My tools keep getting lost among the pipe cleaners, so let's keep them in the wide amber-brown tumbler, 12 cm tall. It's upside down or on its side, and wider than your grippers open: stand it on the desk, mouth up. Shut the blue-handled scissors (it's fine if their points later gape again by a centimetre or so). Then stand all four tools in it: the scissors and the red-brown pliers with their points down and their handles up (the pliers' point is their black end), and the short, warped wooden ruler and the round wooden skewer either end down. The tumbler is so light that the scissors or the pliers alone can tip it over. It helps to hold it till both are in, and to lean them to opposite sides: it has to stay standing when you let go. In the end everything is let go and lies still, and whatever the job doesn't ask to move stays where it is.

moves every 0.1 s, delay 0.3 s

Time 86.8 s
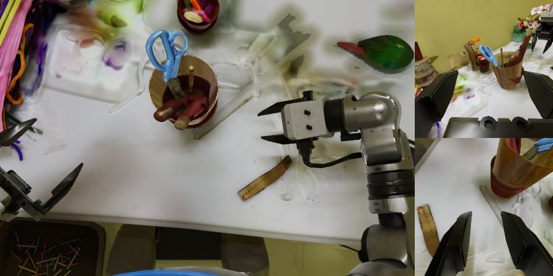C582 R530651272424565495481485597035e569619228 L457626264570505571569519430080e424608190

R529522482504483474500e511481498
R524521485504485477500
R513517492503489485500
R511513497503493488500
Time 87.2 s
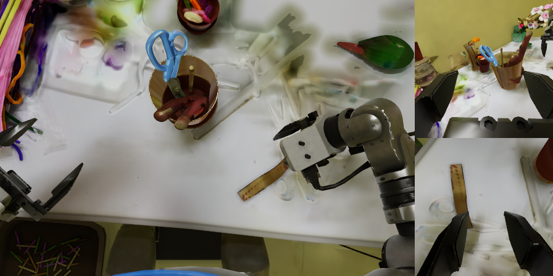C582 R539659264448584484457491590041e572615226 L457626264570505571569519430080e424608190

R508508501502497493500e501494504
R505503503502499496500e502493503
R505501503
R503500502
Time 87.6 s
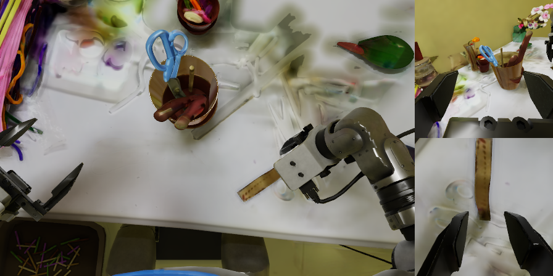C582 R544666258471593479442500581041e574612226 L457626264570505571569519430080e424608190

R504499504
R504498505
R503498504
R502498503
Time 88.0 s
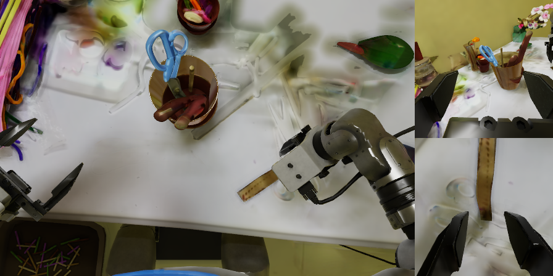C582 R545667258473594479440501580041e574610227 L457626264570505571569519430080e424608190

R501499502
hold
hold
hold
